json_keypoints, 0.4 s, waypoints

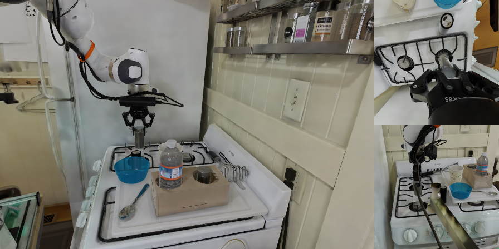R 476 303 148, -1 -2 -100, -93 38 0, 43. Camera 258 -543 492, 45 83 -32, 89 -46 6
{"arm": {"points": [476.9, 305.5, 268.1, 504.8, 290.7, 148.1, 446.3, 314.6, 148.2]}}

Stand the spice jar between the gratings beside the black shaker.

{"arm": {"points": [359.2, 215.9, 262.2, 370.7, 214.4, 142.1, 347.2, 216.1, 142.2]}}
